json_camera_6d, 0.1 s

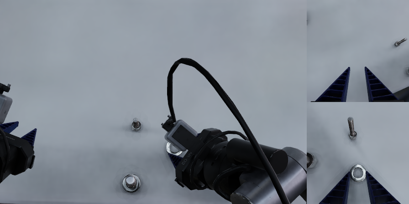R 48 93 891, -52 -13 85, 58 -78 23, 35. L -230 47 783, 23 -35 91, 93 35 -10, 34. Camera 893, 0 -28 -96
{"right": {"position": [0.048, 0.093, 0.891], "rotation": [-0.628, -0.613, -0.480, 0.582, -0.779, 0.233], "gripper": 0.035}, "left": {"position": [-0.230, 0.047, 0.783], "rotation": [0.279, -0.870, -0.406, 0.932, 0.348, -0.104], "gripper": 0.034}}

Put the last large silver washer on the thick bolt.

{"right": {"position": [0.048, 0.090, 0.882], "rotation": [-0.627, -0.614, -0.480, 0.583, -0.778, 0.233], "gripper": 0.000}, "left": {"position": [-0.230, 0.047, 0.783], "rotation": [0.279, -0.870, -0.406, 0.931, 0.348, -0.105], "gripper": 0.034}}
